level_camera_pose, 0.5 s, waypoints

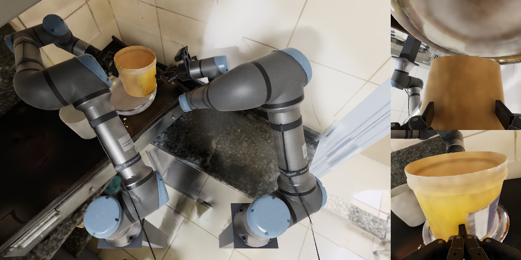R -176 774 715, -93 36 13, 23 26 94, 0. L -341 775 751, 88 37 -30, 21 26 94, 88. Camera 1134, -1 87 49, 100 1 0
R456694429407536513523526594000 L415694438588537470521526594088

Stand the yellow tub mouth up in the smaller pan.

R446694431411545510515508598000 L405695437587547483515508599087
